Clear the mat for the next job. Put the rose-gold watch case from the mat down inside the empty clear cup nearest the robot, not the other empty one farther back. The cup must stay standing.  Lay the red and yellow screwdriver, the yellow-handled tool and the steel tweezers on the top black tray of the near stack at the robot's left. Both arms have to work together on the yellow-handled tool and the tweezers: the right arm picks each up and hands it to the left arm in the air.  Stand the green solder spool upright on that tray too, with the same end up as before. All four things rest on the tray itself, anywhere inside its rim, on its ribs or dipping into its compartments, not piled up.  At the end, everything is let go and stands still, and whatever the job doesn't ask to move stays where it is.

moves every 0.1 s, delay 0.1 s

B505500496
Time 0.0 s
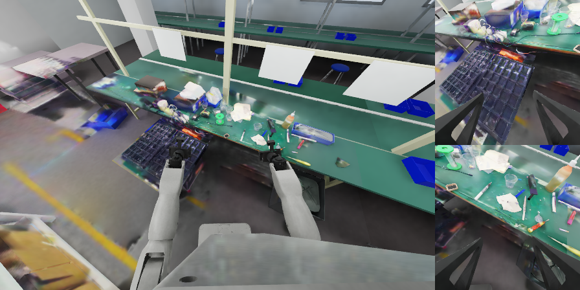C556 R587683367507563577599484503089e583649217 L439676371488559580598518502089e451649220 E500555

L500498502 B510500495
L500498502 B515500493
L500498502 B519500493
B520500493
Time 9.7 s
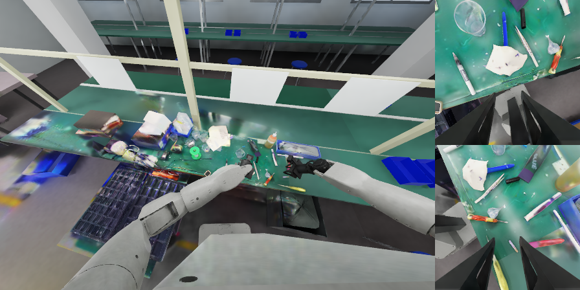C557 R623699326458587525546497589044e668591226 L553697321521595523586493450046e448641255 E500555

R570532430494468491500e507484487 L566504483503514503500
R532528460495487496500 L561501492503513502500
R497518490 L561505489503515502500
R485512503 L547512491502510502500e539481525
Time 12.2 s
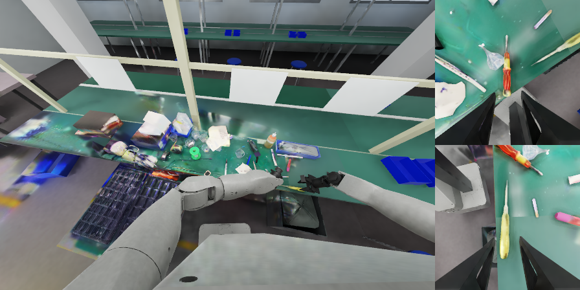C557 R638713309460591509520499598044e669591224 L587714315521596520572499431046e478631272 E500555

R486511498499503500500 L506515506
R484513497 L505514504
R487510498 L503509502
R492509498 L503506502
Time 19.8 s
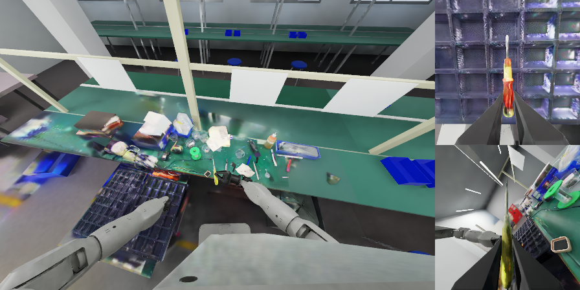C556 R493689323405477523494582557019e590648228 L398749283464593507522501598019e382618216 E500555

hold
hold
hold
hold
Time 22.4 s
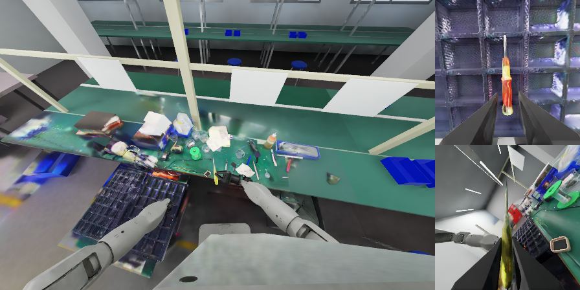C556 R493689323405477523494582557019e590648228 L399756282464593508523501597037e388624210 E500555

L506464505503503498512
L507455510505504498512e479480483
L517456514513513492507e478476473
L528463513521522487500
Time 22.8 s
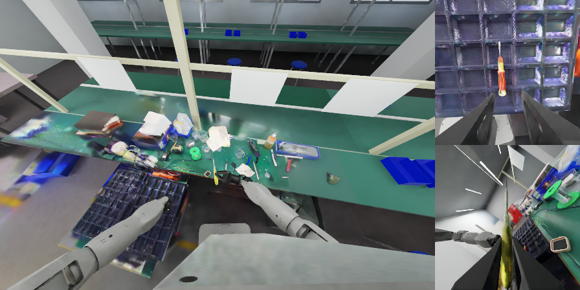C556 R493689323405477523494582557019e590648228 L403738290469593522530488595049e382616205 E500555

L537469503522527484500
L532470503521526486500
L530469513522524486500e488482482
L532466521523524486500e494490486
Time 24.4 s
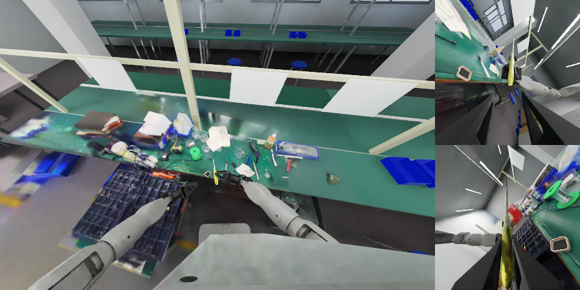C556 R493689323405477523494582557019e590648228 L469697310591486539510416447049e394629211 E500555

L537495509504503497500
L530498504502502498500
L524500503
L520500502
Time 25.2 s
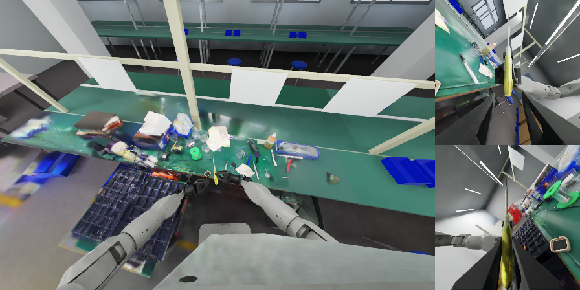C556 R493689323405477523494582557019e590648228 L485696312591482536506417444049e403635216 E500555

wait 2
L507499503
L513497505
L517497505
L517497504
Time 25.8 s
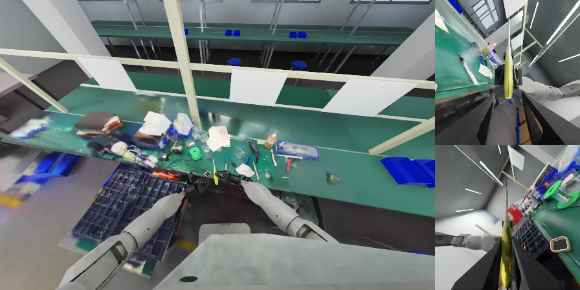C556 R493689323405477523494582557019e590648228 L488695314592483536507417444049e404636217 E500555

L512500502
L510500501
L509501502
L509500502
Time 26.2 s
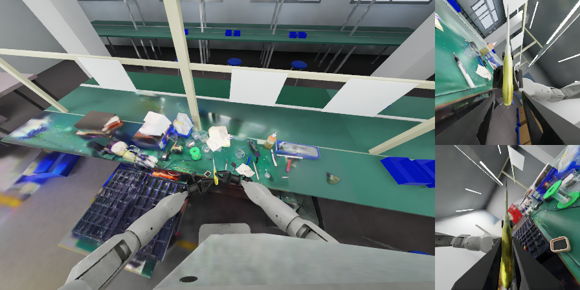C556 R493689323405477523494582557019e590648228 L492696314592483536507417444049e406637217 E500555

L508500501
L508500501
L508500501
L509500502
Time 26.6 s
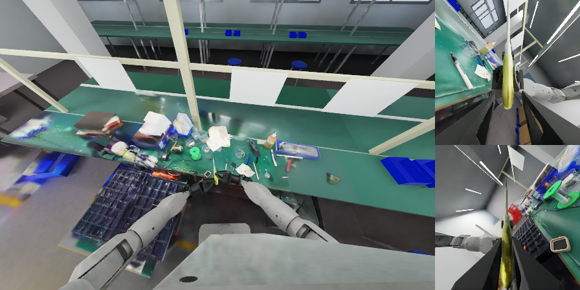C556 R493689323405477523494582557019e590648228 L494696314592483536507417444049e407637218 E500555

L507500502
L503500501500500500460
L501501501500500500460
L500501500500500500475
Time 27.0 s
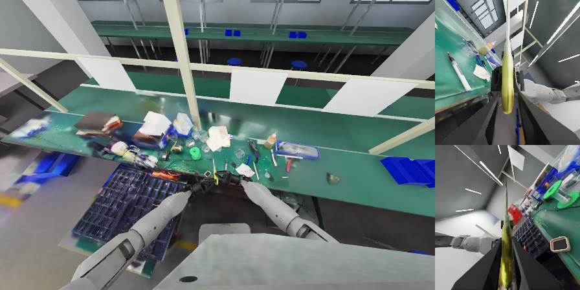C556 R493689323405477522494582557019e590648228 L496695315592483536507417444022e408638218 E500555

L500501500500500500488
L500501500500500500488
L500501500500500500488
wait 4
R500501500500500500525
R500501500500500500525
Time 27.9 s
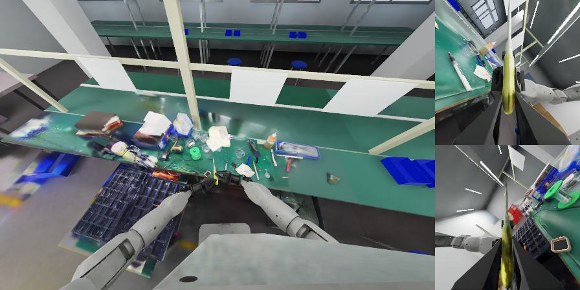C556 R493689323405477522494582557024e590648228 L496695315592483536507417444022e408638218 E500555

R500501500500500500519
hold
hold
hold
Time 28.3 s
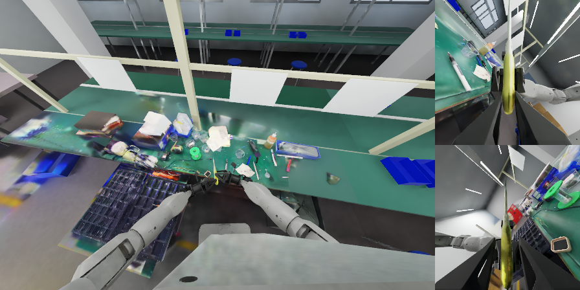C556 R493689323405477522494582557042e591648228 L496695315592483536507417444022e408638218 E500555

hold
R510501502 L489502498
R521502503 L479502498
R526504506504497496520 L464505490498498502490
R525506508507493493520 L451508485495495504490
R511505510514487486511 L450513476490491507490
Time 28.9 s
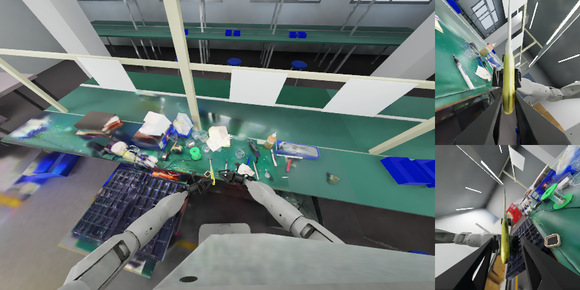C556 R501691324404480518494580560060e595647231 L486694313591484539509417445022e403634214 E500555

R502501510511490490500 L463514476489490507490
R497497510514488489500 L469512472488490507490e476481462
R495500504510492492500 L475510477490491506490
R493504503513488488500 L471510474488489507490
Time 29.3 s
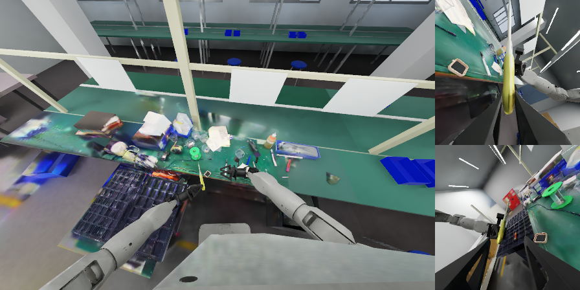C556 R500691326400495499495569573061e599643242 L472699306584500554525411461022e392626202 E500555

R497502504510492492500 L472511475489490507490
R496501507514487488500 L468512473489490507490
R497499507510492492500 L473510478490491506490
R493500508513488489500 L470509476489489507490
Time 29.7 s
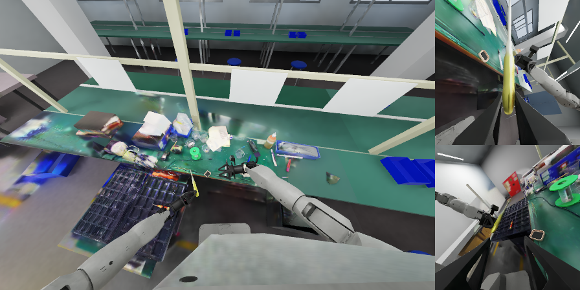C556 R498693326402511484493557582061e600640250 L461703297574518564538410481022e385618192 E500555

R495500506509492493500 L473509478490491507490
R491501506514487488500 L470510472488490507490e486476476
R494500506510491492500 L475510477490491506490e490481480
R490499507514488489500e494492522 L468511473487487508490
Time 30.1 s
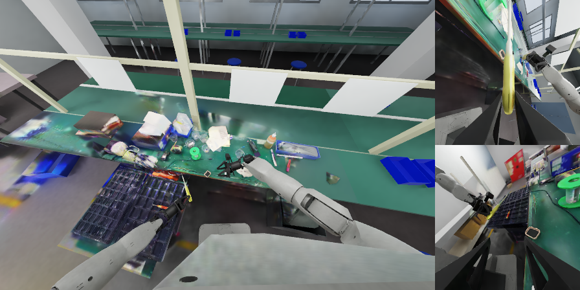C556 R497695327408528473488545588061e600636258 L450705291562533571548412499022e379609185 E500555

R493498507510492493500 L475511473489491507490
R488500505513487489500 L470511469488490507490
R489500502509491492500 L475509479490491506490
R486499506513488489500 L466509474487487508490
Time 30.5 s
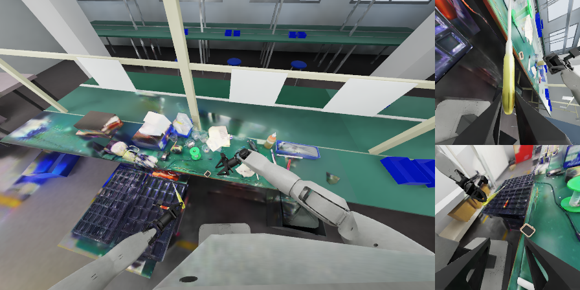C556 R494696328418545465479533592061e598633266 L439710281546551573555419522022e374600180 E500555

R484500509519483485500 L454516463482483512490
R482503510523479481500 L447517455479480514490
R477495514523479482500 L447519452478481514490
R477496513523479482500 L449519454479480513490
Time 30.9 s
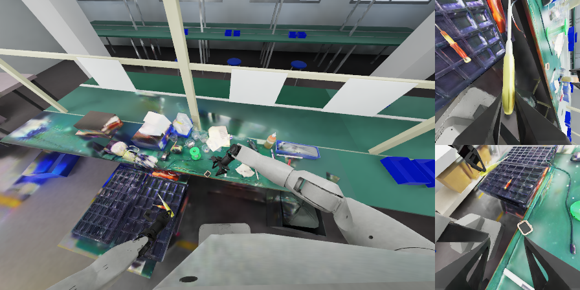C556 R490699330443573463461515591061e593627277 L419717265515577563557442558022e370590178 E500555

R479499511522479482500 L450518458480480513490
R481501510522480482500 L451522460479479514490
R481502508522479481500 L452525463478478514490
R482502507521480482500 L466535477480479513490
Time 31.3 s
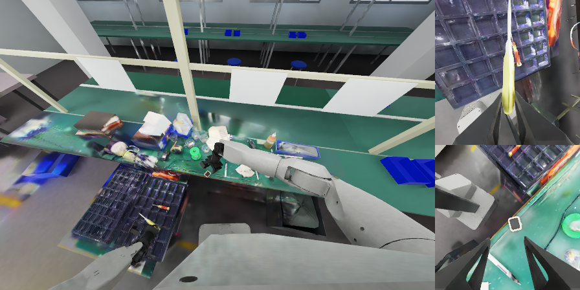C556 R484702334476594478438502578061e584619288 L398725247482592534543476587022e370589177 E500555

R481502507520481483500 L479544489482480513490
R481509507513488490500 L494546500487484510490e537561497
R480517505505495497500e471510495 L499546505490487508490e539560499
R489522502e479516488 L502539507495492504490e533547500
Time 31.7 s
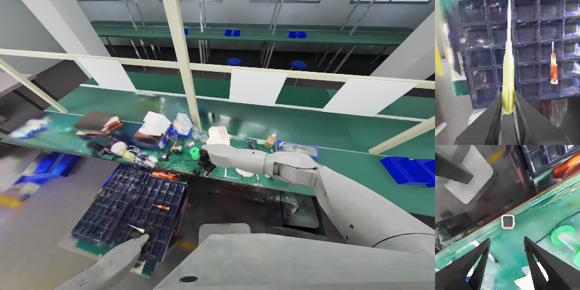C556 R476704336493600494424499565061e573616292 L391738242465593511527499596022e377601177 E500555

R498526495 L505530506499496501490e523532500
R501523493 L504521504
R499519497 L501518500
R498511499 L499512501
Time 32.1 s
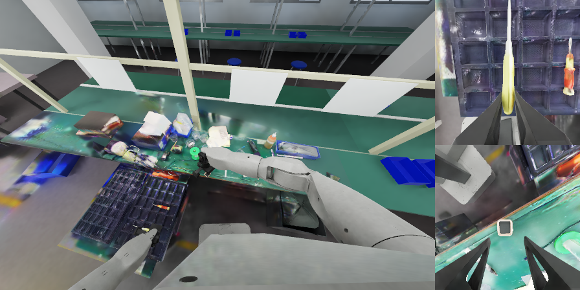C556 R477713335494600493425500566061e569619289 L392748243463593508523501597022e384612177 E500555

R497505499 L501505503
R498502500 L502501504
R498501500 L501501502
R498501500 L501501502
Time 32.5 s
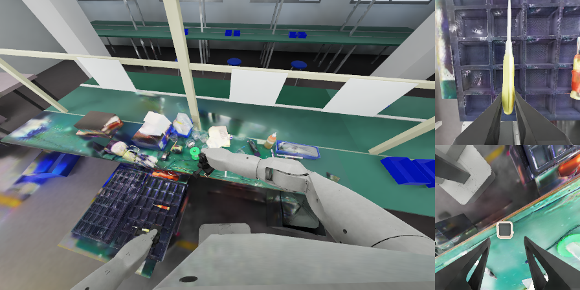C556 R477713335494600493425500566061e568620289 L392749243463592508523501597022e385613177 E500555

R498501500 L501501502
R498501500 L501502501
hold
hold
hold
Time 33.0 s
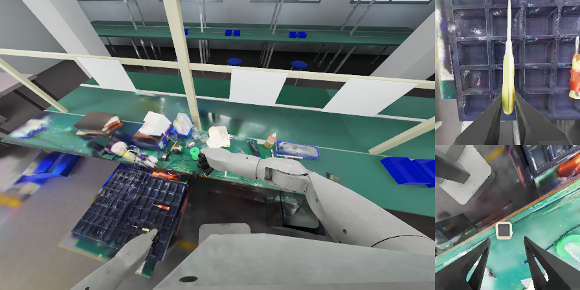C556 R476713335494600493425500566061e568620289 L392749243463593509523500597022e386613177 E500555

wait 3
R503508498 L501507497
R506513496 L501512495
R506517495 L501515495
R504518495 L501515496
R502513497 L501509499
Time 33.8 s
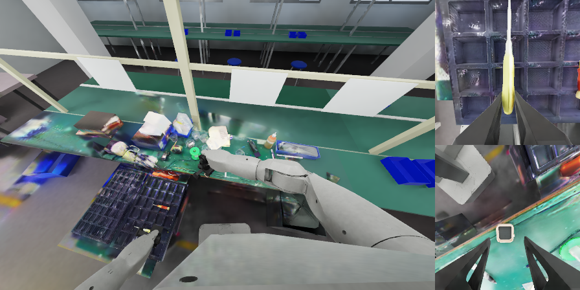C556 R478718334494600494425499566061e567621287 L393753242463593509523500597022e388615177 E500555

R499509498 L500507501
R498508498e494508493 L499507500
R498509498e494509492 L499508500
R499511495 L501507499
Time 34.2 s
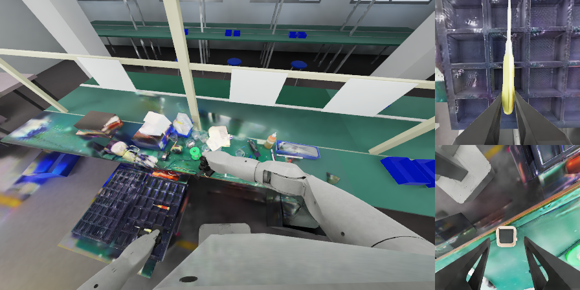C556 R478721334493600494425499566061e566623286 L393755243463593509523500597022e390617177 E500555

R500510496 L501504499
R499508498 L500502500
R499508499
R499506499
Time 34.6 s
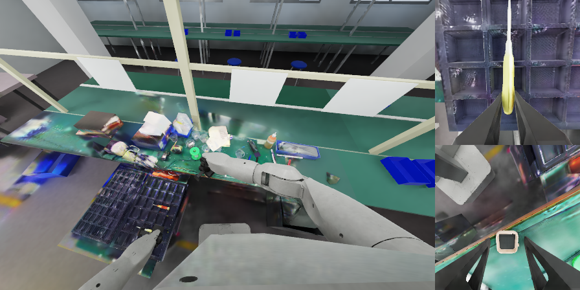C556 R478724334494600494425499566061e565624284 L393756243463593509523500597022e390618178 E500555

R500504498
R500503498
R500503498
R500503498
R500503498
R500502499
R500502499
R500503499
R500502499
R500502499
R500502499
R500502499
R500502499500500500464 L500501499500500500520
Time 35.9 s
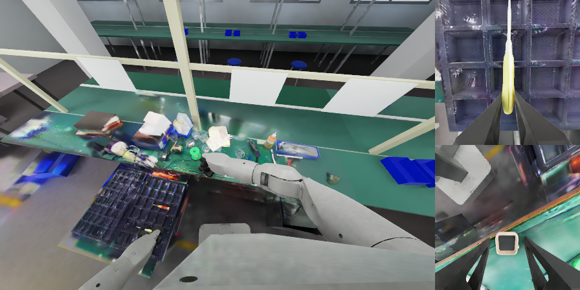C556 R478724334494600494425500566061e564624284 L393756243463593509523500597022e390618178 E500555

R500502499500500500464 L500501500500500500520
R497502502501500501477 L500501499500500500515
R496501501501499502489
R499499502501500501489
